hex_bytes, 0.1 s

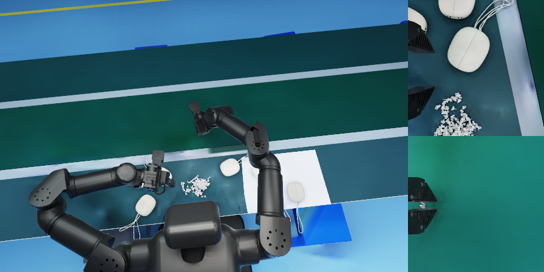R -33 1224 515, -7 98 18, 92 0 39, 10. L -207 1148 213, 0 100 1, 100 0 -10, 53. Camera 1270, -2 93 37, 100 2 0

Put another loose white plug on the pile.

7F681280F7F47F77FEFFF7FA7D37F4800800800812
